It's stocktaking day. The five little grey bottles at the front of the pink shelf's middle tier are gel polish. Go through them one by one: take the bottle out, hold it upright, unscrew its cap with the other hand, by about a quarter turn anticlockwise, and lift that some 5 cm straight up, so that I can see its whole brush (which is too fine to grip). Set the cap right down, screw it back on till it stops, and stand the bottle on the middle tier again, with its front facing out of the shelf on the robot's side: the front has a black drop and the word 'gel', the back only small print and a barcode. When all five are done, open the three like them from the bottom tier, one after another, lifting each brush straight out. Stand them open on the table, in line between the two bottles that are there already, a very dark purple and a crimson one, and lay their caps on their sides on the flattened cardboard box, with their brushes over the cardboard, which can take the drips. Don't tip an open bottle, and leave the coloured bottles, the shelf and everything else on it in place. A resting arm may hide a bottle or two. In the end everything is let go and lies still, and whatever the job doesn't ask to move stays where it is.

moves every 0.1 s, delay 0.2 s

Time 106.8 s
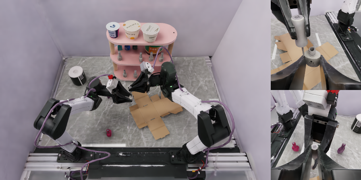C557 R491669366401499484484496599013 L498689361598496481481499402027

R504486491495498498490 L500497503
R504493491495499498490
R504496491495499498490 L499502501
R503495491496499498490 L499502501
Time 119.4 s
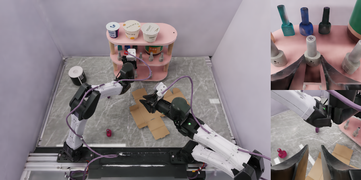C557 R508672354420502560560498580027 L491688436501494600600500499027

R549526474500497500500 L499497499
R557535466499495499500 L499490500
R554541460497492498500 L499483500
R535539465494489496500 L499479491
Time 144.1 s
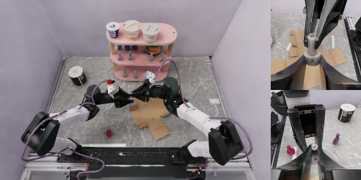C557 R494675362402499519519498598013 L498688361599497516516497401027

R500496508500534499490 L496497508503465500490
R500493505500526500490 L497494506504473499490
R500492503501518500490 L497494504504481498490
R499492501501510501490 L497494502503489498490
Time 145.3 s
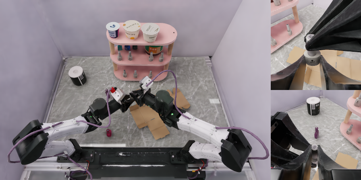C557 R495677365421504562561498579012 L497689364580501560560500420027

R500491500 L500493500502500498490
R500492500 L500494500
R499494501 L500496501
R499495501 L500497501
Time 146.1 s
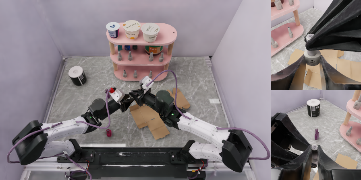C557 R495675364421502561561498579012 L497687364580497560560501420027

hold
R500499501500500500515
R500499501500500500515
R505497497500500500514
R510494493 L501504499
R523488483 L501506502498500501490
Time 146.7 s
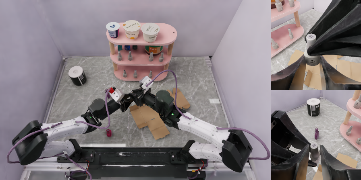C557 R495676364421503561561498579025 L497686364580496560560501420027

R535484474 L502506504498498502490
R546493467 L506503522498490501490
R552510465499499499500 L510501539498481501490
R557538467496498496500 L514498563498469501490
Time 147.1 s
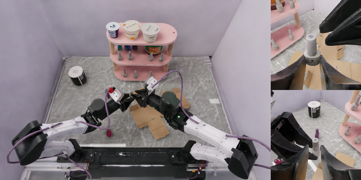C557 R501668359421498561561497579026 L497686364579495561561501421027

R558556468493496494500 L515498576498461500490
R556566468493494494500 L514496583499455500490
R552565467492492495500 L510495586500452500490
R533556471492490495500 L507497584499452501490
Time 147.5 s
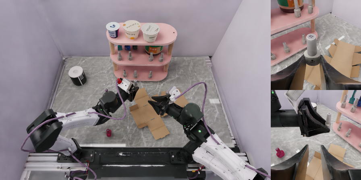C557 R521670349423494563564495577026 L503683382561495579579500439027

R517546474491487496500 L504499581499453502490
R497537479489484498500 L499508574497463503490
R492529485490486499500 L495518569495472506490
R492522491492490500500 L490528561493482509490
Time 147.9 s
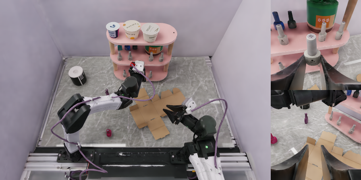C557 R537679343424495565565492576026 L509676409521489597597495478027

R493518495493494500500 L489530559493489509490
R496517499493497500500 L494534543493495510490
R498517501494498501500 L501536529493499509490
R499514502495499501500 L506540514493502509490
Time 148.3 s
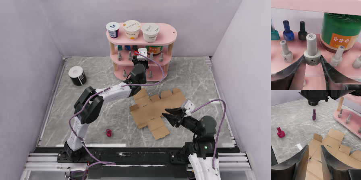C557 R535681340419497558558494581026 L507676428500488599600493499027

R500510502496500501500 L510541506493503508490
L510538503494504507490
R501497501 L508535502495503507490
R501497502 L508531501495503506490
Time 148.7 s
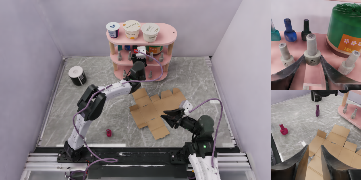C557 R534686340417500556556499583026 L505681434498490600600495502027

R501498501 L507529501495503506490
R501498501 L507529500495503506490
R501497501 L506529501495503506490
R500497501 L506529500495503506490
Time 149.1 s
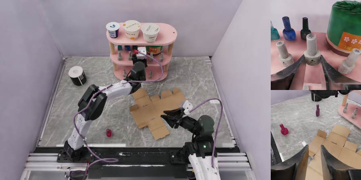C557 R534686340418500557557500582026 L505682434498490600600495501027

R500498500 L506528500495502506490
R500497500 L504522500496502505490
R500498500 L502512499497501504490
L501504499
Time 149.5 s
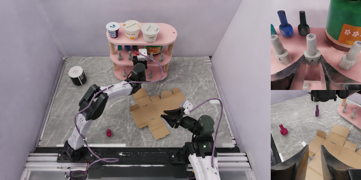C557 R534686340418500557557499582026 L506687434500493600600498500027

L500499499
hold
hold
hold
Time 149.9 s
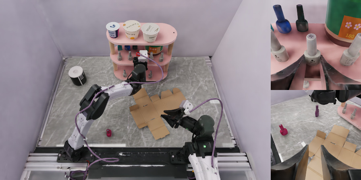C557 R534686340418500557557499582026 L507689434501494600600500499027

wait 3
R500499505500502500500 L500499499499500500520
R501498510501503500500 L499499499499500500520
R503496532501511500500 L499499499499500500519
R506494553501518500500 L500495499
R509492574502526501500 L500489499
R514487587505532501500 L500483499
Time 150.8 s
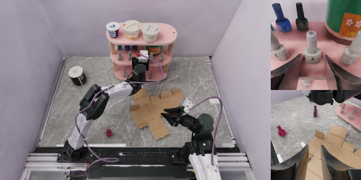C557 R534686344419501559559500581026 L507690434501496600600502499046

R517477593510536501500 L500480491
R519464595514537501500 L500478482
R519453596518538501500 L499475459503500497500
R520450595519538501500 L496474439504500496500
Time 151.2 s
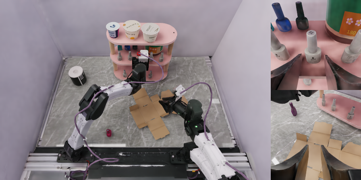C557 R536694367436511576576505564026 L507690433502498600600504498046

R520450592519538502521 L485475427505505495500
R521454589517537501521 L474473426506509493500
R519460578515532501515 L459478431506515491500
R517465566513527501500 L453477436507519490500
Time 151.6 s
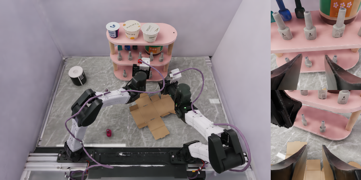C557 R538691391459509591591501541032 L508689417507501600599508493046

R512472546511519501500 L454480437507524489500
R507478533509512501500 L458482437506527488500
R503481518507507500500 L462485437505529488500
R502481511507504500500 L463488437504530489500
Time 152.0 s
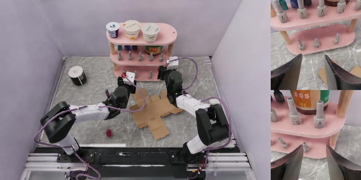C557 R542687415485503599599498515047 L490688391526502597596508474046

R502480505506503500500 L464493435503530492500
R501480504506503500500 L464500432501531495500
R501481503506503500500 L465506430500532498500
R501481503505503500500 L466513429498533500500
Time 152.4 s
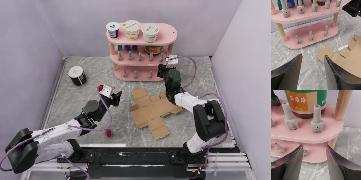C557 R543687418487501599599498513047 L474684371550495587587501450046

R501484503505502500500 L472521432495532503500
R499490501503501500500 L478529435492532506500
R498495499 L493533451489528506500
R498499499 L504533464487525506500
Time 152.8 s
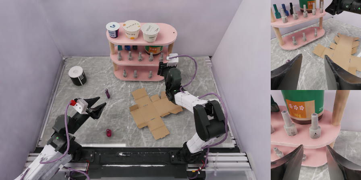C557 R544683419490497599599497510047 L457678352566483573574503433046

L514524474488522503500
L514515482492517501500
L509507491496510499500
L505502497498505499500
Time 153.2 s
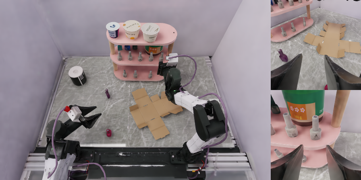C557 R543682419490496599599497510047 L455685343578492562562501422046

L502501501
L501500503
L500499504
L500499504
